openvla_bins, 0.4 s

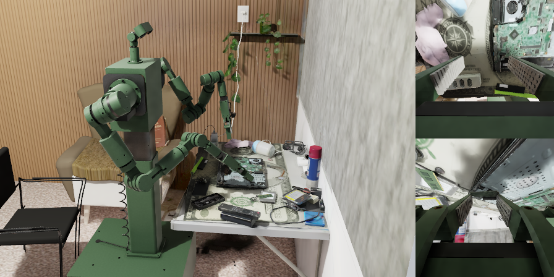R 188 178 1868, 63 49 60, -53 -29 80, 48. L 124 -15 2196, 17 93 32, -11 34 -93, 81. Camera 874, 0 -94 -34

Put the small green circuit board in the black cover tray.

107 130 123 129 110 122 125 128 128 128 128 128 128 249
